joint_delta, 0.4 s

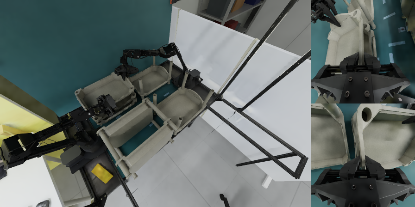R joints -29 31 -35 10 82 -122, 236 33 205, -2 30 -95, -5 95 30, 9. L joints 12 -42 64 42 21 -9, 110 203 172, 40 -70 -60, -84 -1 -54, 15. Camera -451 275 867, 43 -36 -83, -63 -77 0

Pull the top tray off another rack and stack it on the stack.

R505506517492483507491 L502520528580467413485
